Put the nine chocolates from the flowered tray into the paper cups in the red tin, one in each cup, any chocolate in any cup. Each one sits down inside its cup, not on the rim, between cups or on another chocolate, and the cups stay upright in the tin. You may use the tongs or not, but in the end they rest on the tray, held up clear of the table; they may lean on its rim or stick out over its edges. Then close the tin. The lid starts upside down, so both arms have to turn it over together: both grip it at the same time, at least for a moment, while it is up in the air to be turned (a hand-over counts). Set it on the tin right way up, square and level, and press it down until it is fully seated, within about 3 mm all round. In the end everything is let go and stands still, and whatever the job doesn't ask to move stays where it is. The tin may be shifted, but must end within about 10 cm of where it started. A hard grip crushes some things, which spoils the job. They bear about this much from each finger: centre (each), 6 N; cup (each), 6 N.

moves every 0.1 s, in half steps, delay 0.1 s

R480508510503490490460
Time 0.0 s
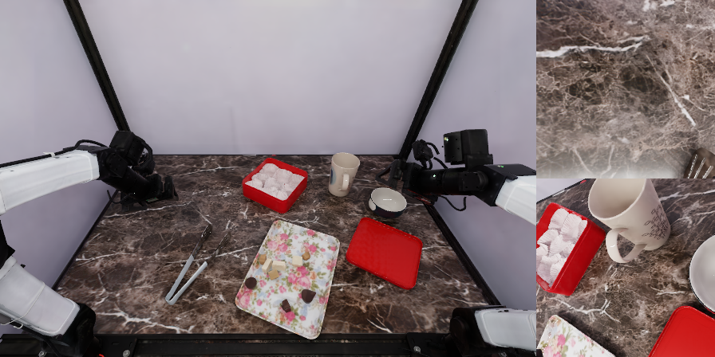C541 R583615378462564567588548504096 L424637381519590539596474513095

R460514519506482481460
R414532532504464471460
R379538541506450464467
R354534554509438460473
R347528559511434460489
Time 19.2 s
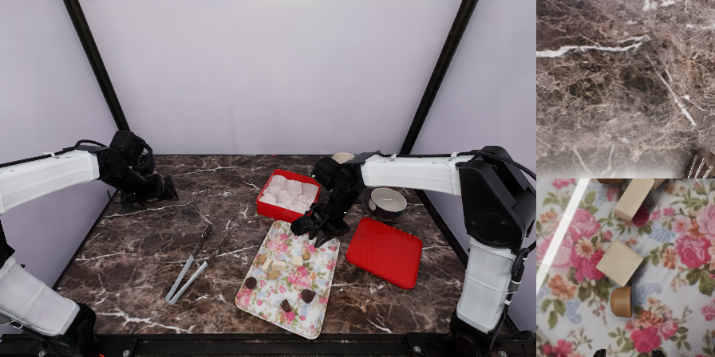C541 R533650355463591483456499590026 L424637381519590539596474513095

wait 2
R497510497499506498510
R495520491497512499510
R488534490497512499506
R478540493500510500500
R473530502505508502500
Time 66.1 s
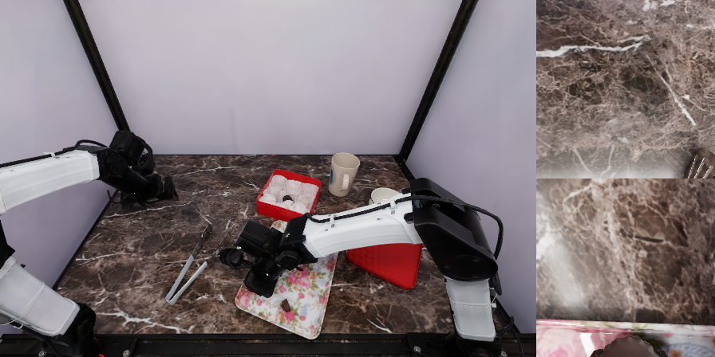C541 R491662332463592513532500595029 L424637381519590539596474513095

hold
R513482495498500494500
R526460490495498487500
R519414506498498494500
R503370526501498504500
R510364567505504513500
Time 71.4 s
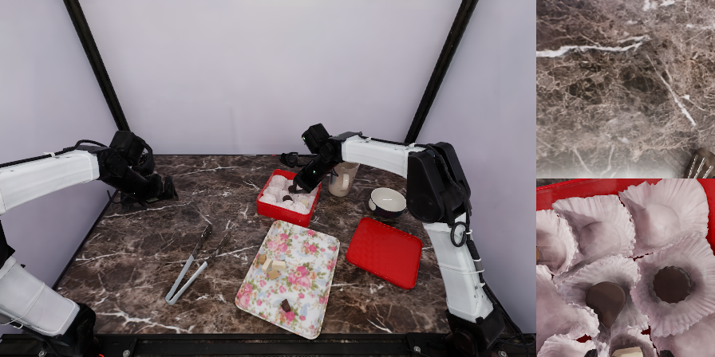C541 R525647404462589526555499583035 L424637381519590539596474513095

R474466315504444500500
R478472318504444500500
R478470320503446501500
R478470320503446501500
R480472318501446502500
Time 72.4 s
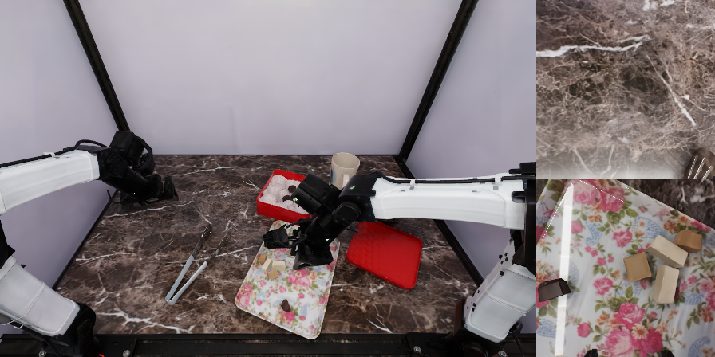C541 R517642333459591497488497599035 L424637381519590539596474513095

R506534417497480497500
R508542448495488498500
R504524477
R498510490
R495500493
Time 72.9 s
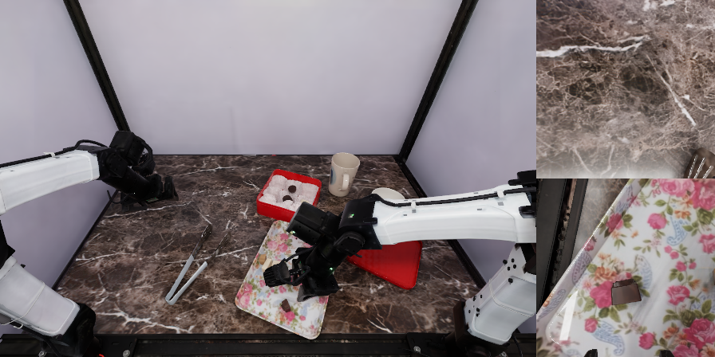C541 R519648320464593491476500597035 L424637381519590539596474513095

R497500492
R499502492
R499502492
R499500492
R497498492
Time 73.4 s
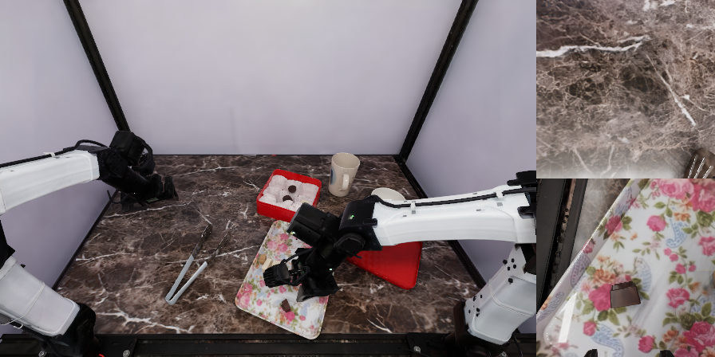C541 R518649320463592490476500597035 L424637381519590539596474513095

R498496494
R499496496
R499496498
R500494500
R500494500
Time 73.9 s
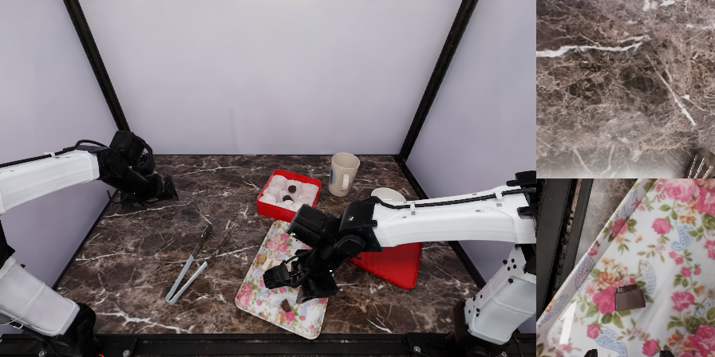C541 R518649319462592490475501597035 L424637381519590539596474513095

R500496500
hold
hold
hold
R485520501503498503509
R469538503504496505509
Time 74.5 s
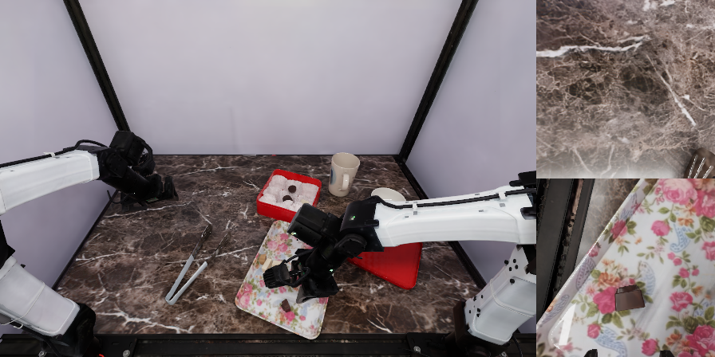C541 R518648319461592490475500597036 L424637381519590539596474513095

R463558499503496503506
R465574498
R477574496500498496500
R486564497
R488540502
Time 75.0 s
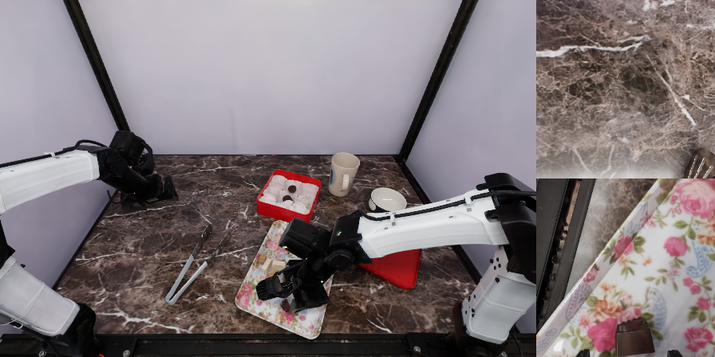C541 R513657317461591489472500596043 L424637381519590539596474513095

R493526505
R496518506
R498518507
R502518506500502494500
R504518505500502494500
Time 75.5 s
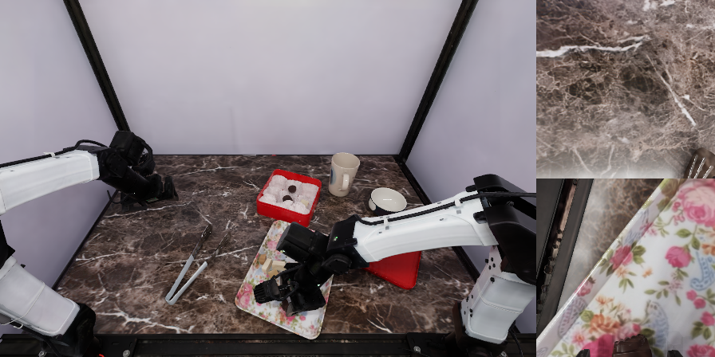C541 R512659317460591489471499596043 L424637381519590539596474513095

R504516505500502494500
R502508506
R500502506
R498500505
R498498505
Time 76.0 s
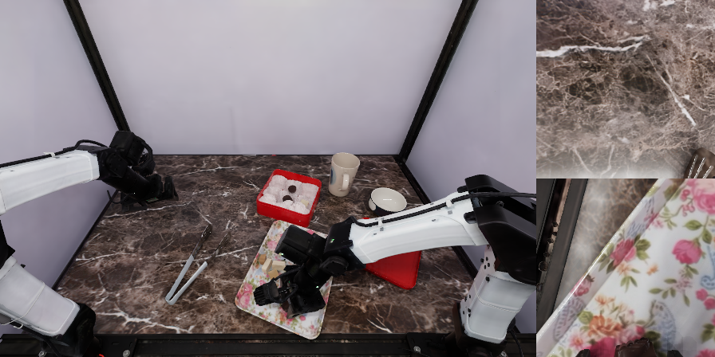C541 R513661317462592488472500596043 L424637381519590539596474513095

R498498505
R497496503
R497496503
R497496503
R498496501
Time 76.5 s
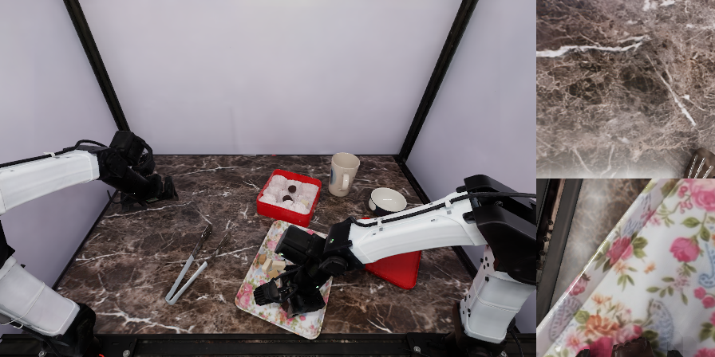C541 R513662317462592489472500596043 L424637381519590539596474513095

hold
hold
hold
R502500499500500500469
R502500499500500500469
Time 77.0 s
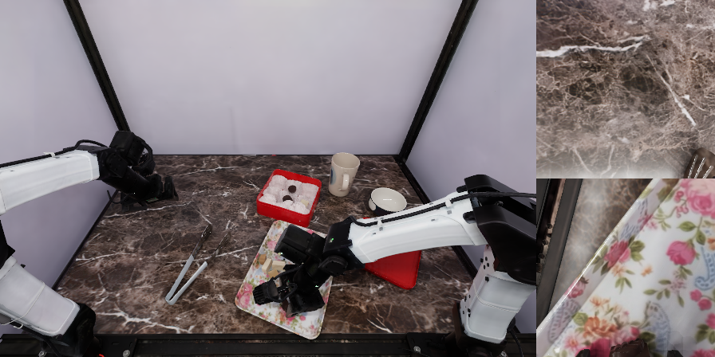C541 R512661318462592489472499596038 L424637381519590539596474513095

R502500499500500500480
R502500499500500500491
R502500499500500500491
R502500499500500500491
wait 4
R516478492495498493490
R533456486493496486490
R514408508495502493490
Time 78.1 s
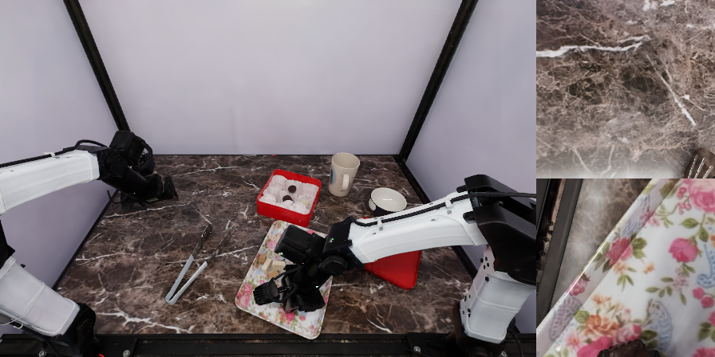C541 R513661317464592489472501596022 L424637381519590539596474513095

R488366530498508507490
R473370576502526516490
R480396608498542518490
R494448634494554513490
R498478650491560510490
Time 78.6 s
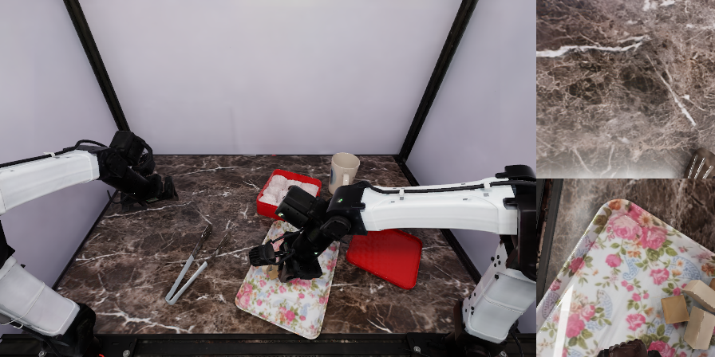C541 R510640333456590497489498599022 L424637381519590539596474513095

R491496661489562510490
R483504666489564510490
R480502670492564514490
R475494674495564517490
R476492677497566516490
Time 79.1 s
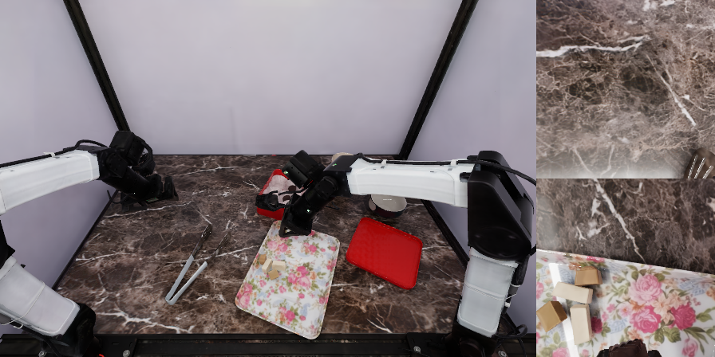C541 R511641361455589509526504596022 L424637381519590539596474513095

R479492680497566516490
R480496678499566515490
R485498674499564513490
R487500656498558511490
R488502641497552510490
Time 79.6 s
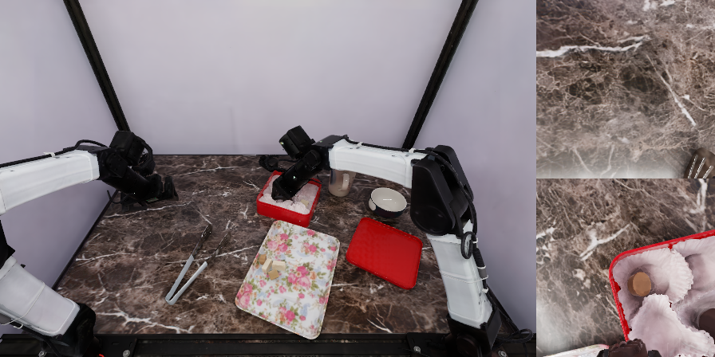C541 R506640395453584527561509579022 L424637381519590539596474513095

R490520610498538507490
R490536587498528505490
R496564548496516500490
R500580523494510496490
R507574506493506494490
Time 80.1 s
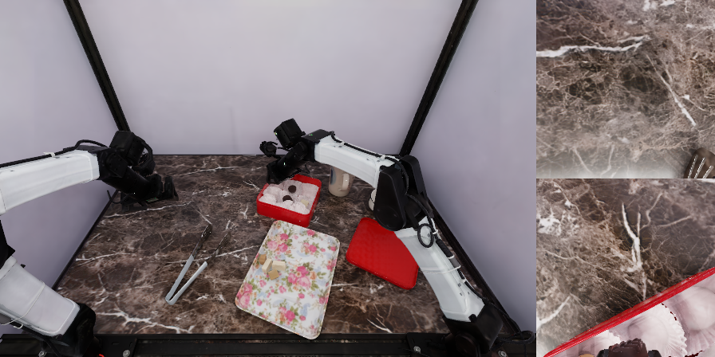C541 R503645414456583535575512565022 L424637381519590539596474513095

R505564502496504495490
R502546506
R499532509
R496520512
R495514515
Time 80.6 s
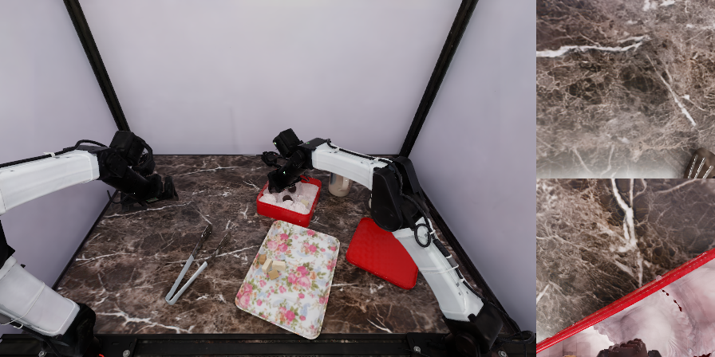C541 R505653413459586532577513563022 L424637381519590539596474513095

R496516512
R496516512
R497512510
R498510507
R501506504
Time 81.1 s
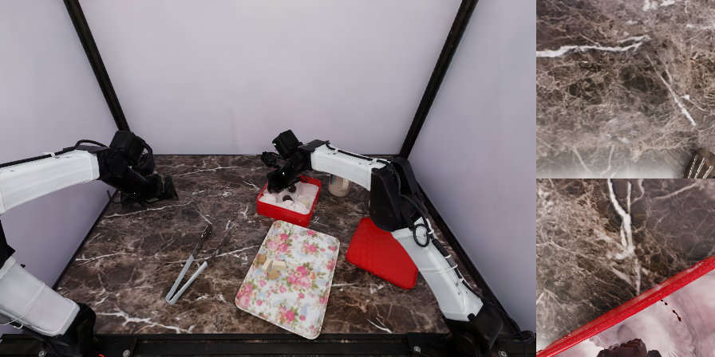C541 R504654414459585534577512563022 L424637381519590539596474513095

hold
hold
hold
hold
R502500499500500500514
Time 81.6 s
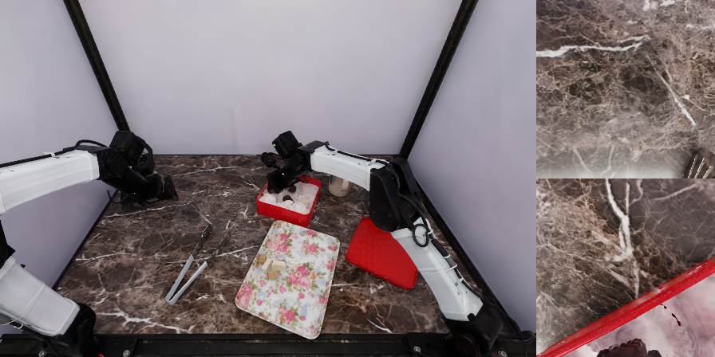C541 R504655414459585534577512563022 L424637381519590539596474513095

R502500499500500500506
hold
R500494500
R498492501
R498492501
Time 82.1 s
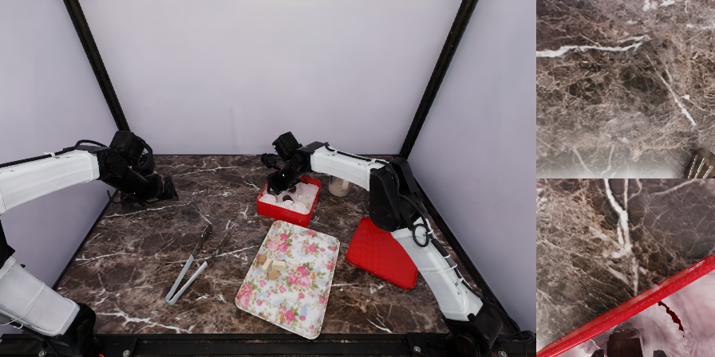C541 R504656414459585534577512563028 L424637381519590539596474513095

R498492501
R500460504506502504500
R498428507509504507500
R500396487514510510500
R499366468519516512500
R502378412518520508500
R495402372515522505500
R489452331509524501500
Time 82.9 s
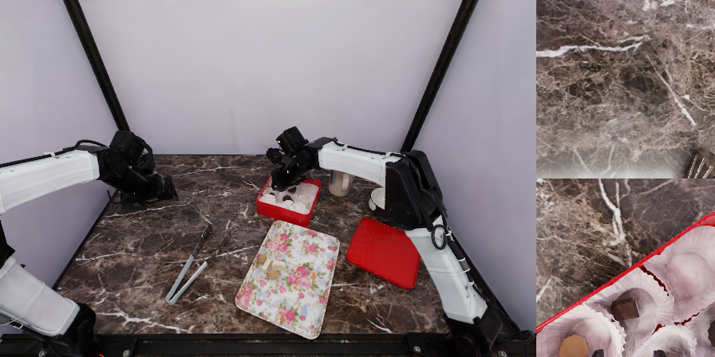C541 R509646407462584539582510557028 L424637381519590539596474513095

R489486321506526498500
R499506325506528498500
R510506332506532498500
R511498338508532499500
R508492342508530499500
